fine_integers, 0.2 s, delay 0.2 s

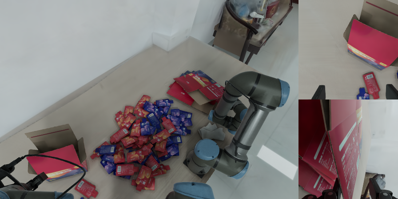R 139 -839 107, 70 -62 -34, 26 -23 94, 44. L 377 369 421, 48 0 -87, 0 -100 0, 88. Camera -26 174 1097, 42 -46 -78, -73 -68 0
13919,-83919,10708,17877,8063,5643,4411,37745,36930,42089,-30380,8,-7854,8755

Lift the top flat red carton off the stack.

14017,-84018,11305,17751,7988,5703,4367,37745,36929,42090,-30380,8,-7854,8760
